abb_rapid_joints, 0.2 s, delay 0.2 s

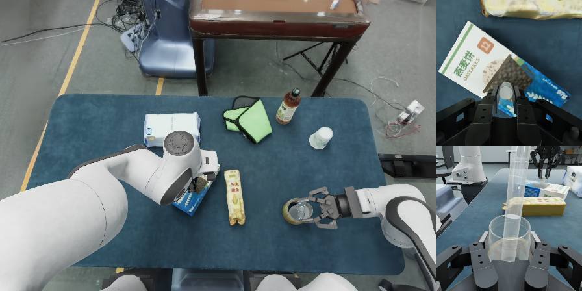R joints 48 -82 -111 -137 -29 97 -153, 274 -351 92, -8 93 -35, 100 9 0, 52. L joints 2 3 -31 -148 3 151 9, 385 32 98, 0 0 -100, -100 -8 0, 19. Camera 174 -60 918, 38 0 -92, 0 -100 0
T_ROB_R: MoveAbsJ [48.3,-82.3,-111.0,-136.7,-29.4,97.3,-153.3], vmax, fine, tool0;
T_ROB_R: g_MoveTo 52.4;
T_ROB_L: MoveAbsJ [1.7,3.2,-31.0,-148.5,3.3,151.1,8.7], vmax, fine, tool0;
T_ROB_L: g_MoveTo 18.8;

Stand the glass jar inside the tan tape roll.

T_ROB_R: MoveAbsJ [48.8,-83.7,-111.3,-135.9,-29.6,97.2,-153.2], vmax, fine, tool0;
T_ROB_R: g_MoveTo 12.4;
T_ROB_L: MoveAbsJ [1.7,4.1,-30.9,-148.5,3.7,151.8,8.4], vmax, fine, tool0;
T_ROB_L: g_MoveTo 0.3;
